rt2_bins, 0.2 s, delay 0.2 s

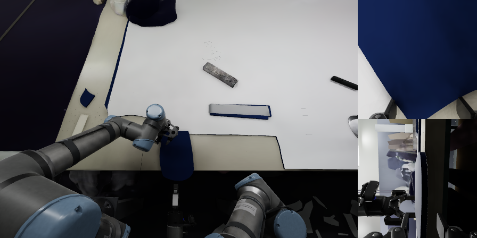R 135 21 5, 100 0 1, 1 -1 -100, 39. L 410 101 15, 0 -1 -100, -87 50 -1, 78. Camera 121 1 875, 42 1 -91, 1 -100 -1

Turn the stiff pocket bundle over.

0 139 128 127 128 128 128 144 132 131 139 128 128 128 29
